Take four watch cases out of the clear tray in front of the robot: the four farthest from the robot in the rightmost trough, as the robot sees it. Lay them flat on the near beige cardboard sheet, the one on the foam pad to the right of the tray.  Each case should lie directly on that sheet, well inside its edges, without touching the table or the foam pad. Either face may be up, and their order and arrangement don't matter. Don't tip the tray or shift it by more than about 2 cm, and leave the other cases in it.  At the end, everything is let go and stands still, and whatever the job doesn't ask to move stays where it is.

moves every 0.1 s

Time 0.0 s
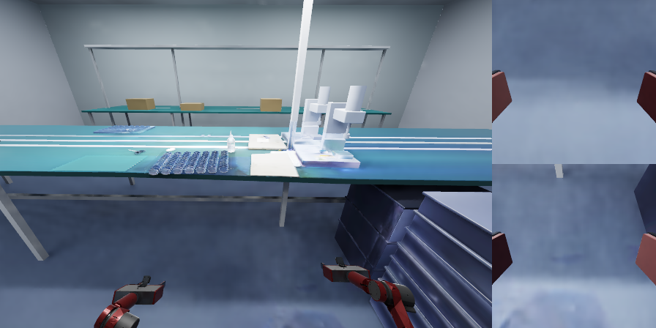C524 R606698388500567575600501499091e610660255 L391712373498569573600502500091e388662241 E500523

R500493500e500493500 L500493500e500493500 B500500498
R499490498e501486499 L499483502e501486500
R499486497e501482499 L499478502e501482500
R500484498e501482499 L500480501e500482500
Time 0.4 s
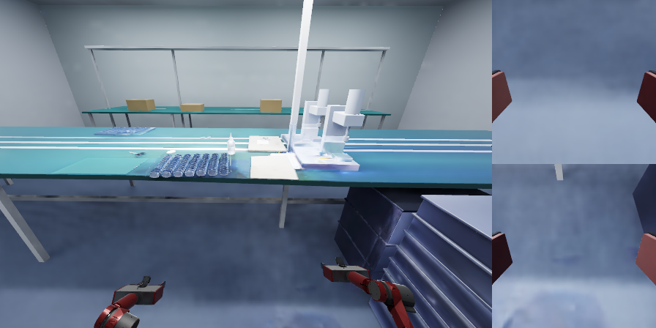C524 R606698388500567575600501499091e610660255 L391712373498569572600502500092e388663241 E500523

R499484499e500482499 L500480501e500482500
R499484499e500482500 L500480501e501482500
R500484498e501482499 L499480501e501482500
R500484498e501482499 L499480501e501482500
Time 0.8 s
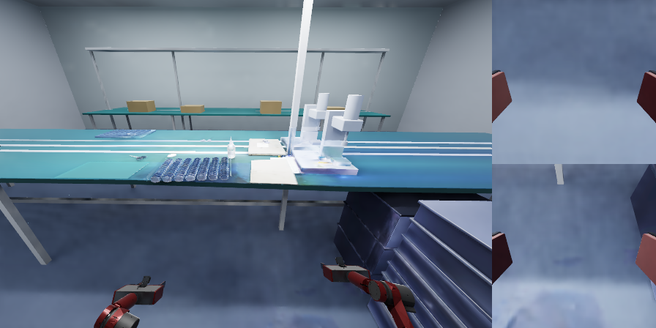C524 R606698388500567575600501499091e610660255 L391712373498569572600503500092e388663241 E500523

R499484499e501481499 L499480501e500481500
R499484499e500481499 L500480501e500481500
R500484498e500482499 L500479501e501482500
R500484498e501482499 L500480501e501482500
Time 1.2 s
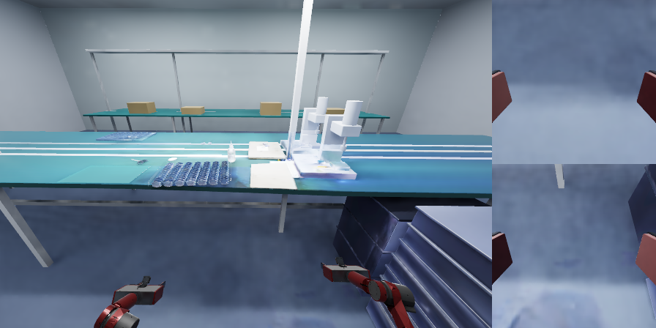C524 R606698388500567575600501499091e610660255 L391712373498569572600503500092e388663241 E500523

R500484499e501482500 L499480501e500482500
R499484499e501482500 L499479501e500482500
R499484499e501482499 L500480501e500482500
R499484498e500482499 L500480501e501482500
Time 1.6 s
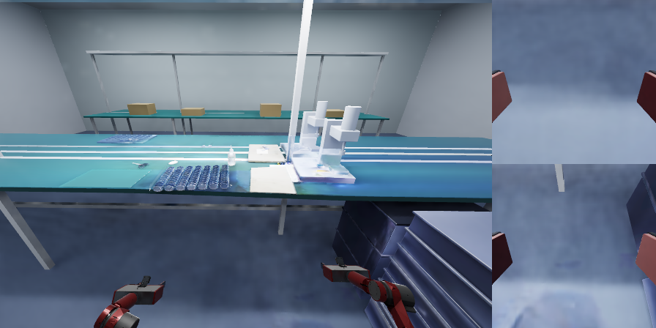C524 R606698388500567575600501499091e610661255 L391712373498569573600502500092e388663241 E500523

R499484498e500482499 L499480501e501482500
R500484499e501482499 L499480501e500482500
R500484499e501481500 L500480501e500482500
R499484498e500482499 L500480501e501482500
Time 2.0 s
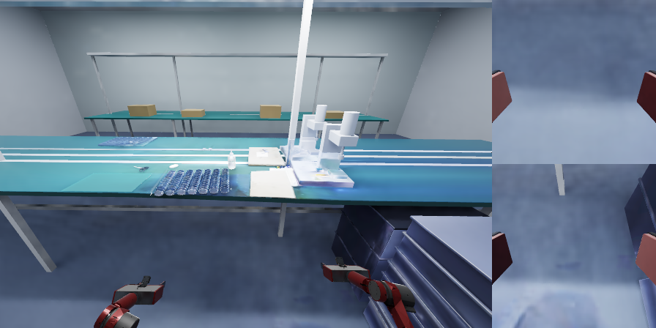C524 R606698388500567575600501499091e610660255 L391712373498569573600503500092e388663241 E500523

R499484498e500482499 L500480501e501482500
R500484499e501482499 L499480501e500482500
R500484499e501481499 L499480501e500481500
R499484498e501481499 L500480501e501481500
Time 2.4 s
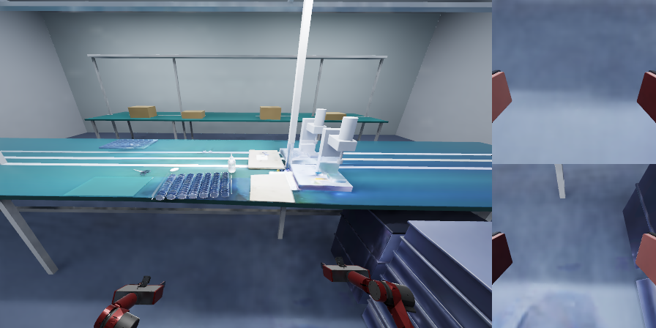C524 R606698388500567575600501499091e610661255 L391712373498569573600503500092e388663241 E500523

R499485498e500482499 L500479501e501482500
R500485499e500482499 L499480501e500482500
R500484499e501482499 L499480501e500482500
R499483498e501482499 L499480501e501482500
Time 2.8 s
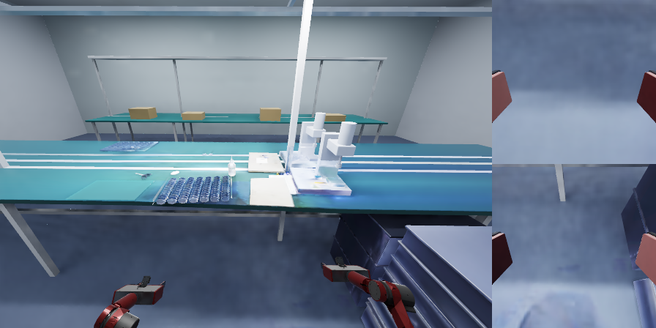C524 R606698388500567575600501499091e610660255 L391712373498569572600503500092e388663241 E500523

R499484498e501482499 L500480501e501482500
R499484499e500482499 L500479501e500482500
R500484499e500482499 L500479501e500482500
R500484498e501482499 L500480501e501482500
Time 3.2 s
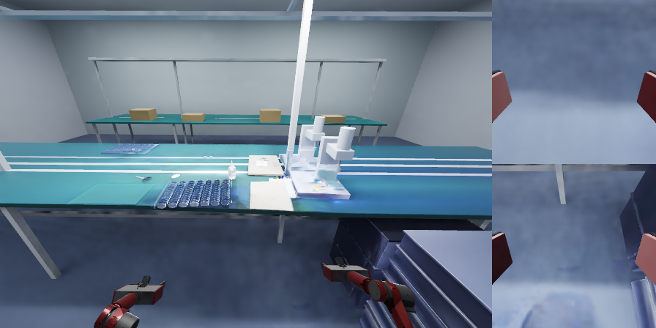C524 R606698388500567575600501499091e610660255 L391712373498569573600503500092e388663241 E500523

R500485498e501482499 L499480501e501482500
R499485499e500482499 L499480501e500481500
R499484499e500481499 L500480501e500481500
R499484498e501482499 L500480501e501482500
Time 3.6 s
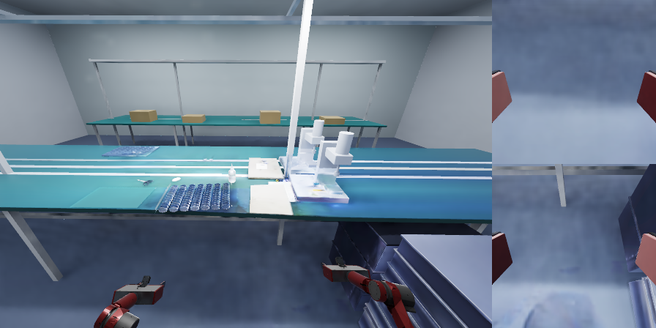C524 R606698388500567575600501499091e610660255 L391712373498569573600503500092e388663241 E500523

R500484498e501482499 L499480501e501482500
R500484498e501482499 L499480501e500482500
R499484499e501482499 L500479501e500482500
R499484499e500482500 L500480501e501482500
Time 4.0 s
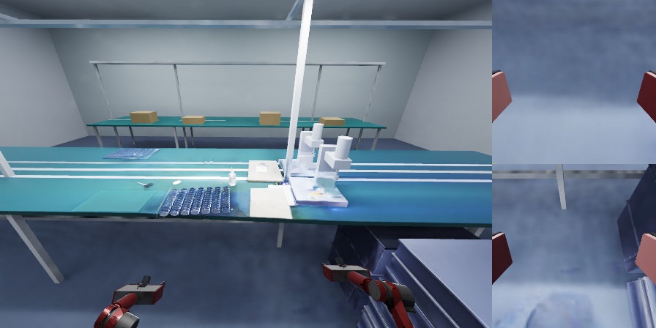C524 R606698388500567575600501499091e610661255 L391712373498569573600503500092e388663241 E500523

R500484498e500482499 L499480501e501482501
R500484498e501482499 L499480501e500482500
R500484499e501482499 L500480501e500482500
R499484499e501481499 L500480501e501481500
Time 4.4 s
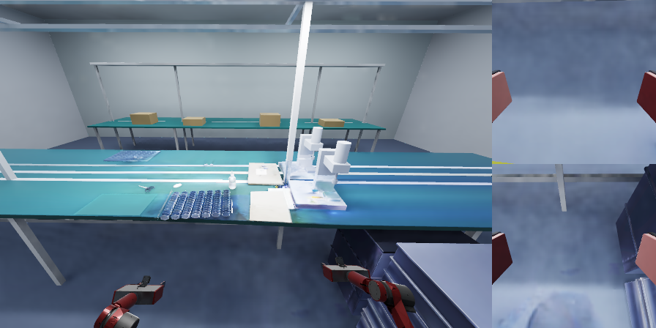C524 R606698388500567575600501499091e610661255 L391712373498569573600503500092e388663241 E500523

R499485498e501481499 L500480501e501481500
R499484498e500482499 L499479501e500482500
R500487499e500485499 L499483501e500485501
R500495499e501492499 L500490501e501492501
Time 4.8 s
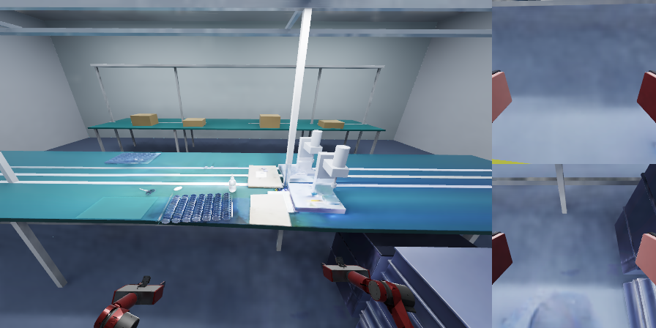C524 R606698388500566575600501499091e611661255 L391712373498569573600503500092e388663241 E500523

Re501498499 L500495501e501498500
R499501498e500500499 L499497501e500500501
R499501498e500500499 L499498501e500500501
R499502498e501500499 L500498501e501500501
L500498501
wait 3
R503483493497492497500
R507466487495485494500
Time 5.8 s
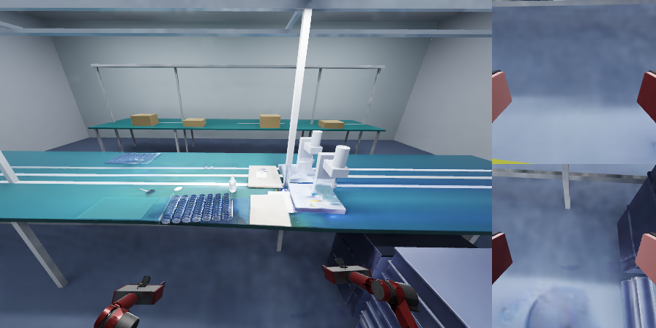C524 R606695385496570572600498508091e615660255 L391712373498569573600503500092e388663241 E500523

R510460484494483493500
R509460485494483492500
R509460485494483492500
R509459485494483493500
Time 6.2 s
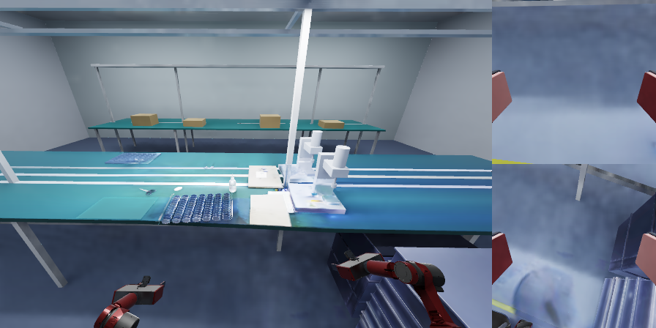C524 R610679378486577563594490533091e630654261 L391712373498569573600503500092e388663241 E500523

R510459485494483493500
R510459485495483493500
R509459485495483493500
R509460484494483492500
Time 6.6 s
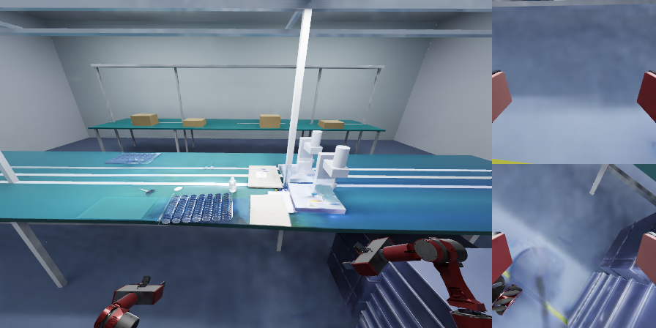C524 R613662371480584551580484558091e642645271 L391712373498569573600503500092e388663241 E500523

R509459485494483492500
R509458485494483493500
R509459485494483493500
R509459486494483493500
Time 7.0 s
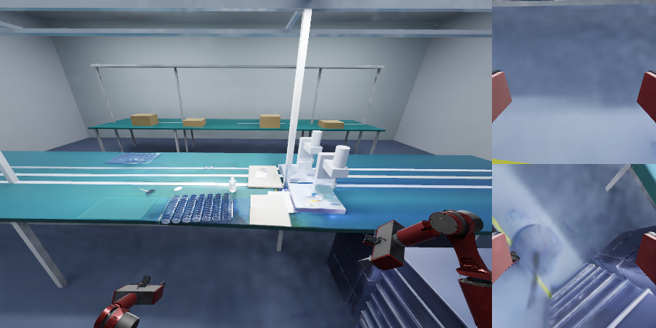C524 R616645364478590537560483578091e649635283 L391712373498569573600503500092e388663241 E500523

R505475492497491496500
R502492499
hold
hold
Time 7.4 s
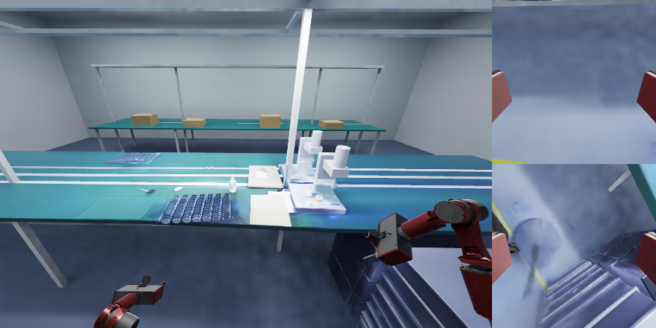C524 R617640364478591536556482581091e650630288 L391712373498569573600503500092e388663242 E500523

hold
B505500505
B510500510
B515500515
B518500517
B519500518
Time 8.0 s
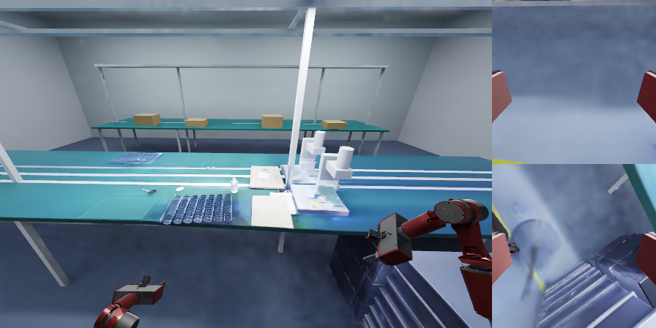C524 R617641364478591536556482581091e651630287 L391712373498569573600503500092e388663241 E500523

B519500520
B519499520
B519499520
B520500519
